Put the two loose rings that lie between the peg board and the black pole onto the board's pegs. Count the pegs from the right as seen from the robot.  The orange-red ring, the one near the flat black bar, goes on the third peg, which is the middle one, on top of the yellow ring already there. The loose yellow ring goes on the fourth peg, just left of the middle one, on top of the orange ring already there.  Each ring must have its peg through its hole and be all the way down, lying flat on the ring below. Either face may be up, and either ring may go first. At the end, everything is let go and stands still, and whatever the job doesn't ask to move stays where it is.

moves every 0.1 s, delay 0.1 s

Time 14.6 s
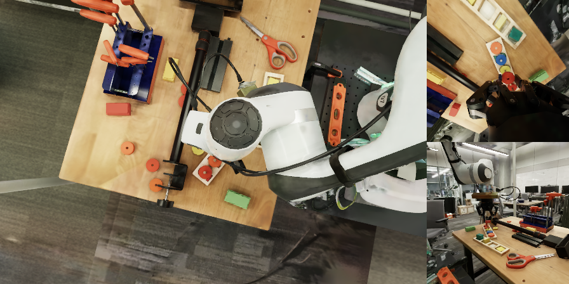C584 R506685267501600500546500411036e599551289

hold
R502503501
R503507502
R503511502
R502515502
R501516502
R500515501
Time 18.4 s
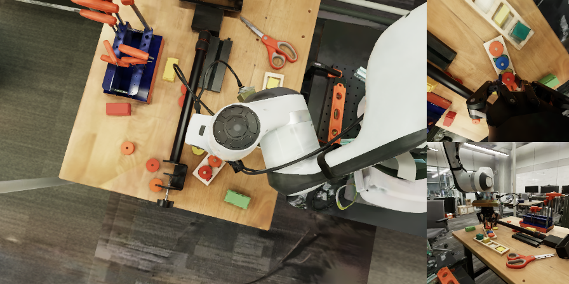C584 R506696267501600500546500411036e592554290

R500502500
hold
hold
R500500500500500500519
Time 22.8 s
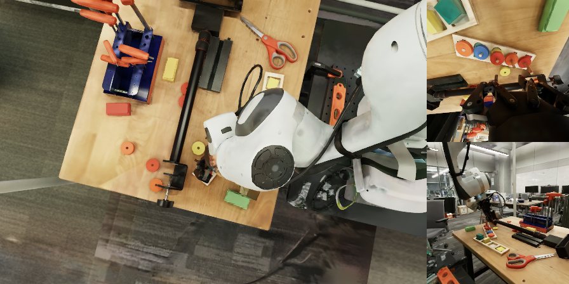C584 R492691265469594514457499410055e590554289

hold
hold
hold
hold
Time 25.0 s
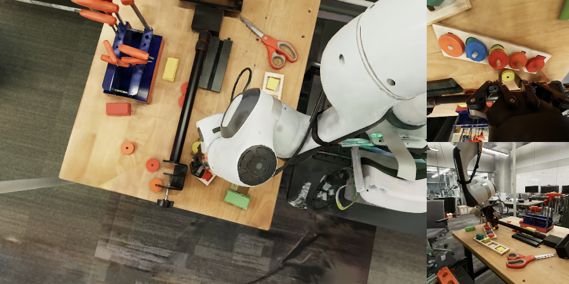C584 R488701268470594515457501410036e580560290

R501501500499500500465
R502500500500500500465
R502500501
R502500501
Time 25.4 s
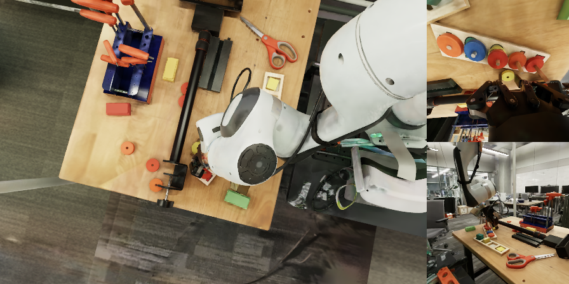C584 R488701267469594514457500410036e580560290

R502500501
R502500501
R502500501
R502500501
R502500501
R502500501
R502500501
R502500501
R502500500
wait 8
R500494500
R501488500
R502476500
R501464499500499500490
R501458498500487500490
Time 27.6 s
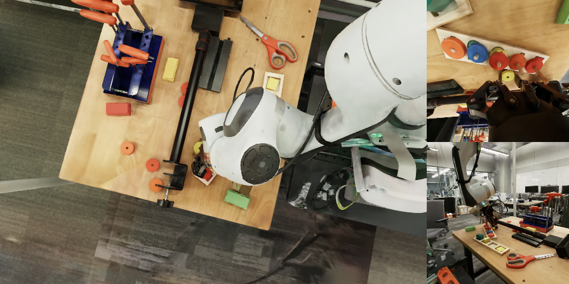C584 R489700267470594514456499410036e582558290

R503457500501475500490
R506461500502466500490
R508464499501462500490
R510471496500464501490
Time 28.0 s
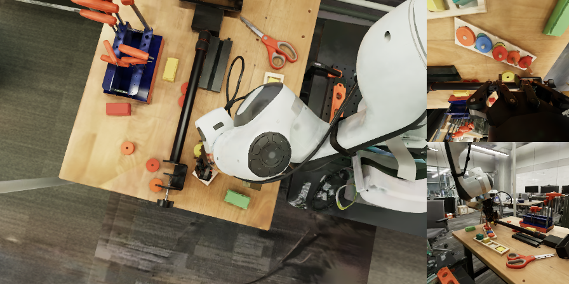C584 R490690265468595507477500403036e590554290

R508477496500470502490
R508480494501471502490
R506483496501476502490
R506485494501475503490
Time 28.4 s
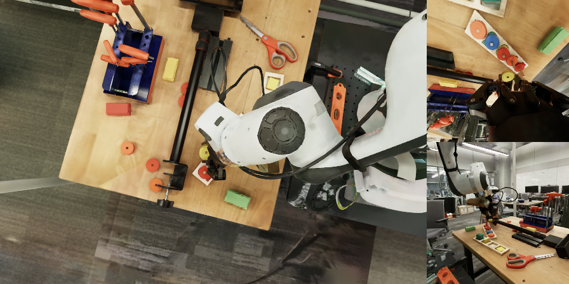C584 R494685263469595497507499400036e597552290

R504487495501479503490
R506488493501476503490
R504489494500479503490
R504489492500479503490
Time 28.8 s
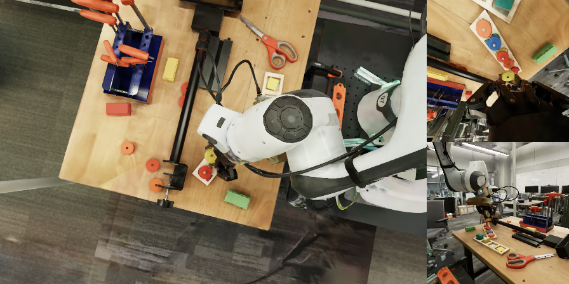C584 R498684261470595490528499404036e601551288

R505490490500480503490
R503491491500485502490
R501491493500490501490
R499491495500494501490
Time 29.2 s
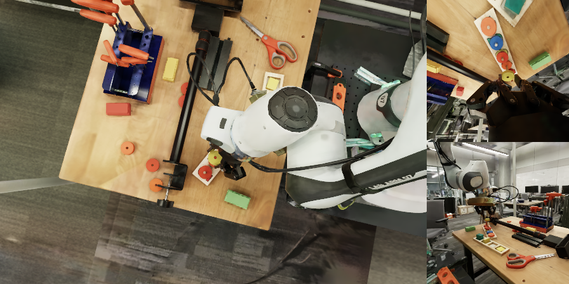C584 R499684260470594486542500409036e603550287

R498491495500496501490
R498491495499497501490
R497491495499497501490
R498492496
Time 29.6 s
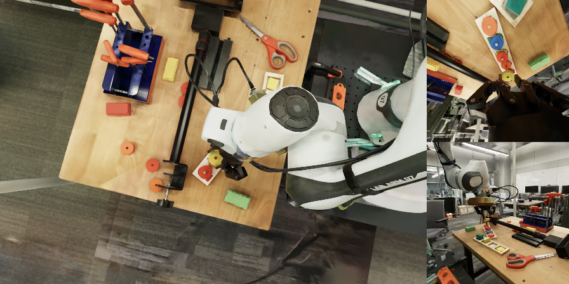C584 R500683260470594486544500410036e604550286

R497494497
R497496498
R497499499
R497501499
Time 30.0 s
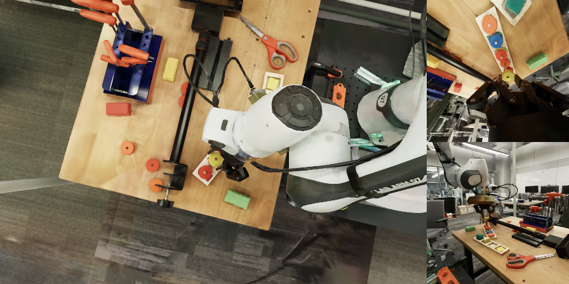C584 R500681259470594485546500411036e606550286

R497502500
R498502500
R498502500
R498502500
R498502501
R499503501
R499502501
hold
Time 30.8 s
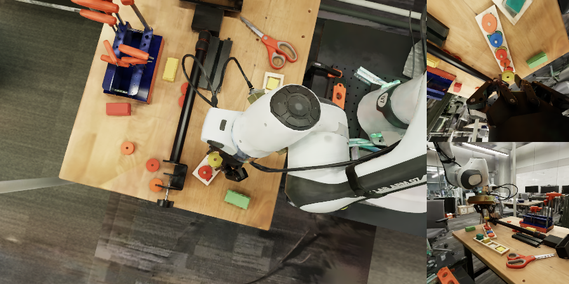C584 R499681259470594484546500411036e605550286

hold
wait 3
R501504500
R501508501
R501512501
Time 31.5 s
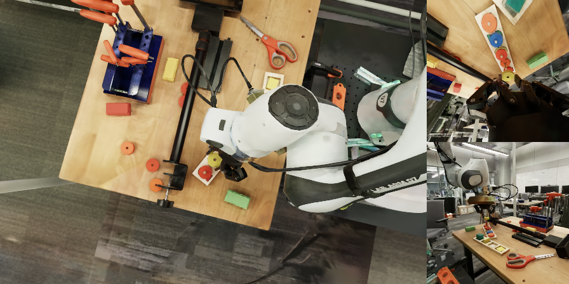C584 R499682259470594484546500411036e604550286

R500514502
R499513502
R498512502
R498508501
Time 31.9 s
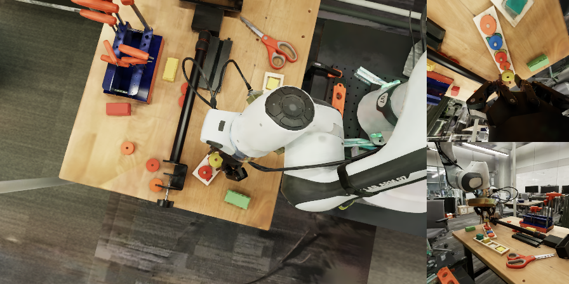C584 R500685259472595484547499411036e602551287

R497505501
R497503501
R497501501
R497501501
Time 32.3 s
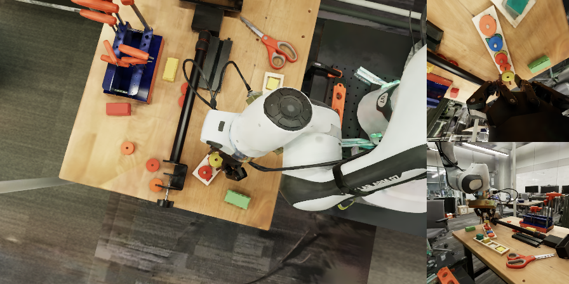C584 R500687259472595484546499411036e600551287

R497501501
R497501501
R499502501
R500502500
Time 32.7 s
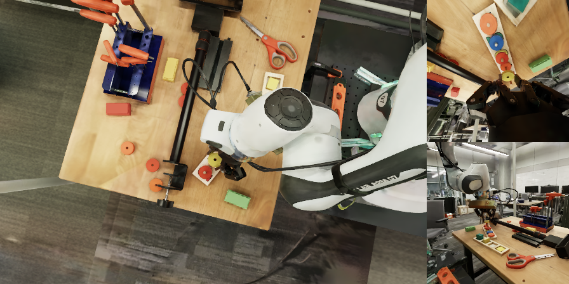C584 R499687259471594484546499411036e599551287

R501502500
R502502500
R502501500
R502501500
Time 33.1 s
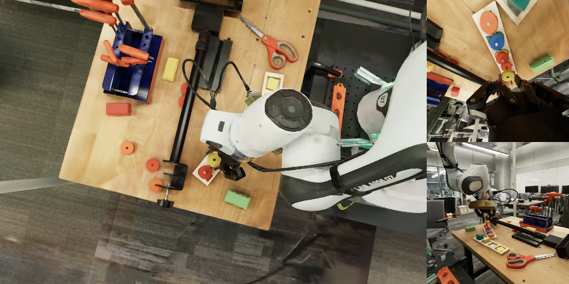C584 R499688259470594484546500411036e598552287

R502501500
R502501500
hold
R501501500
R500501499
hold
R500502499
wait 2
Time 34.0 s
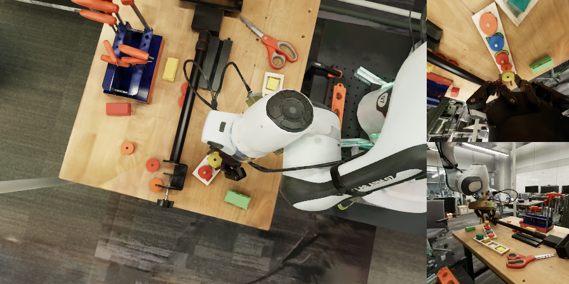C584 R499688259470594484546500411036e598552287

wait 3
R499504500
R499507500
R498512500
R498515500
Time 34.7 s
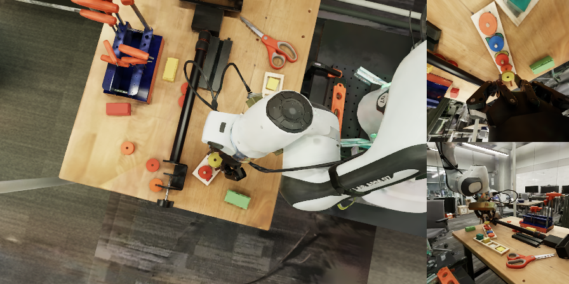C584 R499689259470594484546500411036e597552287

R499516500
R499516501
R499512501
R498509500
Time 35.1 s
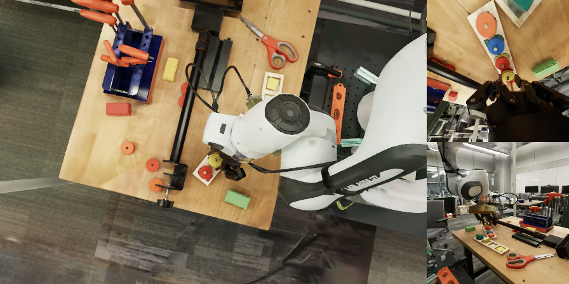C584 R500694259470594484546500411036e593553288

R498505500
R497502500
R497500500
R498500500
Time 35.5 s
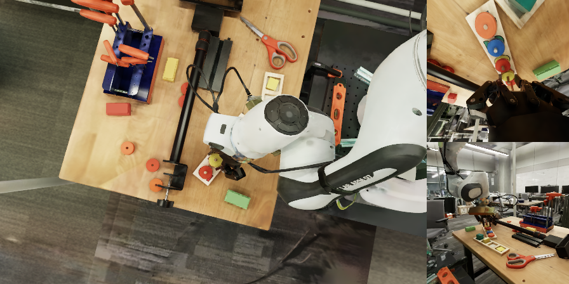C584 R500695259470594484546500411036e591554288

R498500500500499499519
R498500500500499499519
R498500500500499499519
R498500500500499499513
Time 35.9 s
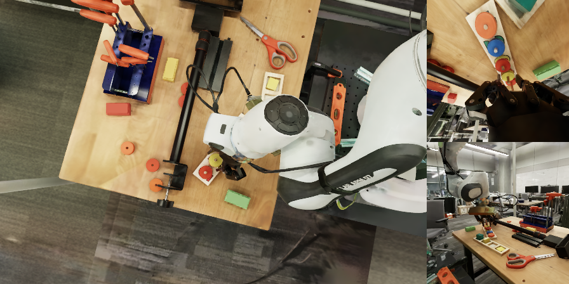C584 R500695259470594485546500411046e591554288

R498500499
R498500499
hold
hold
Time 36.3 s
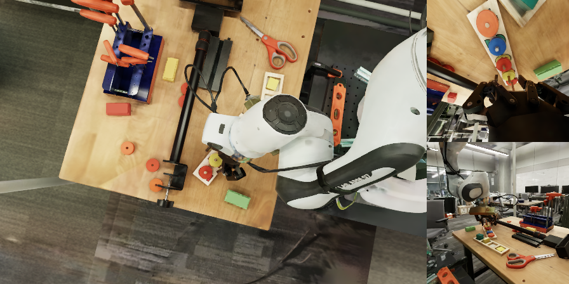C584 R499695259470594484546500411055e591554288

hold
hold
hold
hold
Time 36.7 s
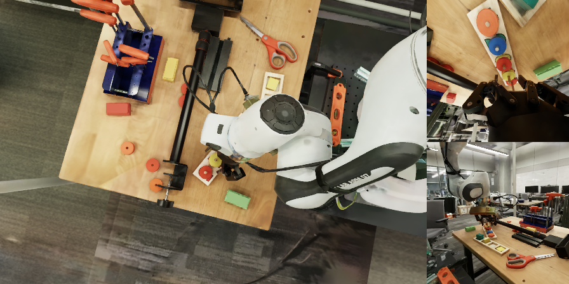C584 R499695259471594484547500412055e590554288

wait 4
R501492500
R502485500
R503469501500501501528
R505454502500501501528
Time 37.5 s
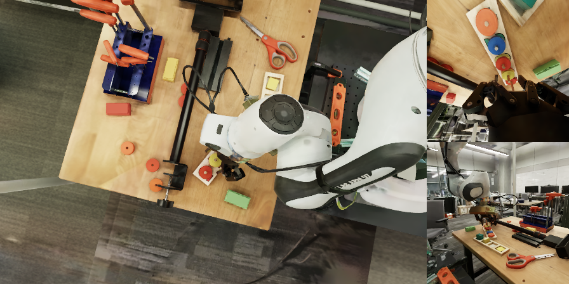C584 R499694259471594484547499412056e592554288

R508445503501501501526
R510441505501501501517
R511452506501501501508
R512464507
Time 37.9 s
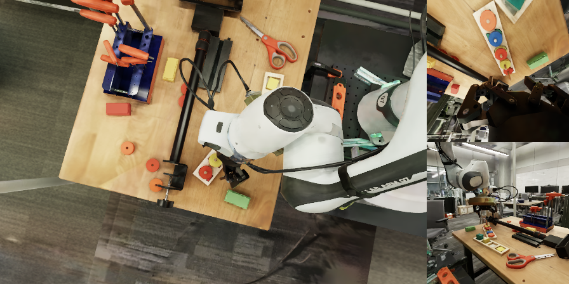C584 R499681258471594484547499412082e604550286

R511481508
R510492507
R509499506
R507501505
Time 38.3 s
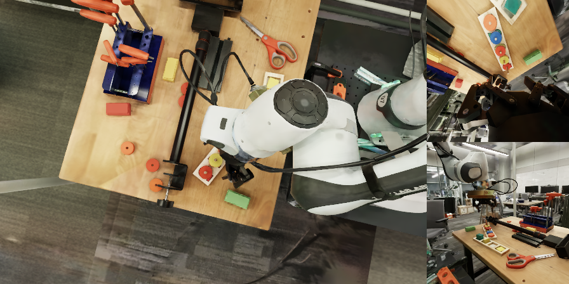C584 R500674258471594484547500412082e612549285

R506501505
R506500505
R505499504
R503498504
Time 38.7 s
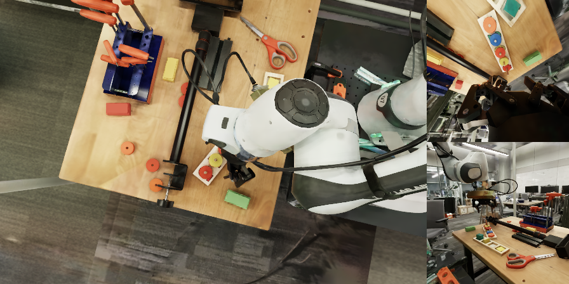C584 R501675259471594484547500412082e613549285

R502498503
hold
hold
hold
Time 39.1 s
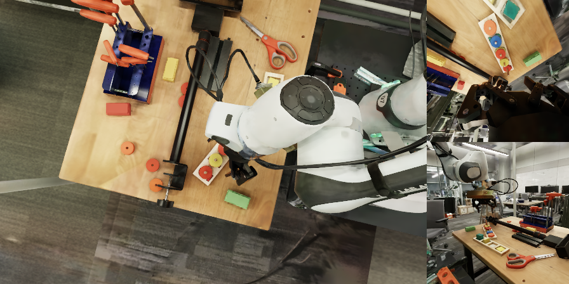C584 R502674260470594485545500411082e614549285

hold
hold
hold
hold
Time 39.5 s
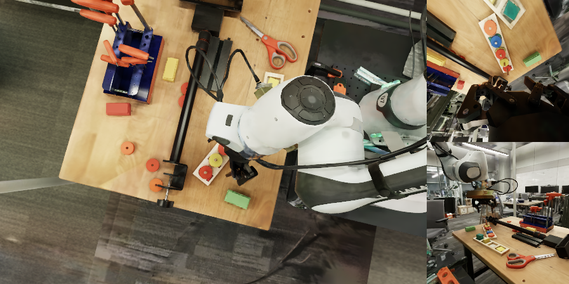C584 R502674260470594485546500411082e614549285

hold
hold
hold
hold
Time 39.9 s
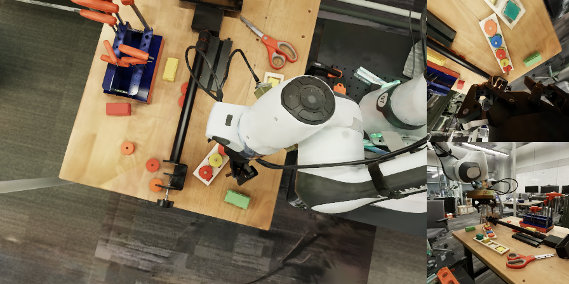C584 R502674260470594485546500411082e614549285

hold
hold
hold
hold
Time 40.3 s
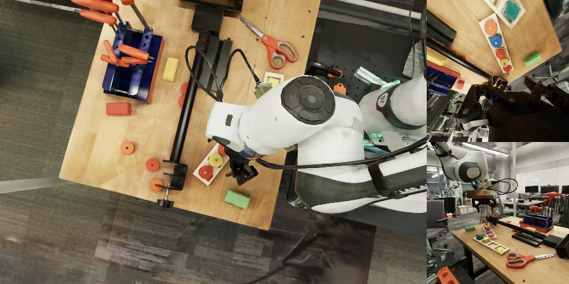C584 R502674260470594485546500411082e614549285

hold
hold
hold
hold
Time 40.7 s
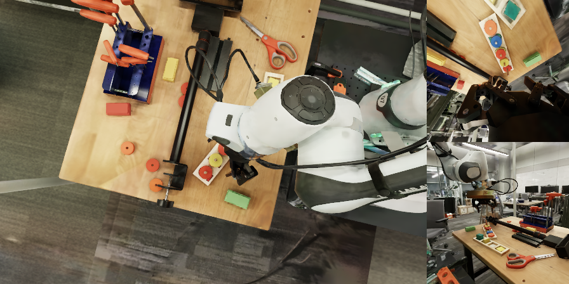C584 R502674260470594485546500411082e614549285

hold
R498500499
R498499499
R498499499
R498499499
done
